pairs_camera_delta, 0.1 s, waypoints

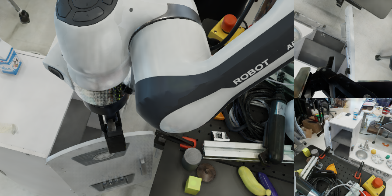R -68 46 677, 0 44 90, 23 88 -42, 88. Camera 780, 0 -43 -90

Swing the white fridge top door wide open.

position x=-2 y=-1 z=+0 rotation rx=+0.3 ry=-0.3 rz=-0.2
